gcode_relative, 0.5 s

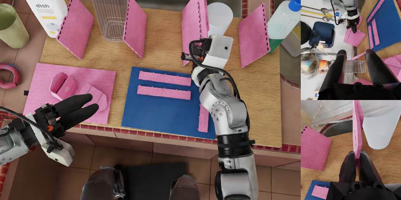R 428 -190 81, 91 2 -42, -12 -94 -32, 3. L 278 63 156, 47 -87 -17, -26 5 -96, 34. Camera 91 -47 698, 32 -3 -95, -9 -100 0

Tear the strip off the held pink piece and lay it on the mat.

T1 G91 G1 X-6.7 Y11.2 Z19.9 A-1.4 B0.5 C1.3 S0.0
T2 G91 G1 X0.0 Y0.0 Z0.0 A0.0 B0.0 C0.0 S35.4
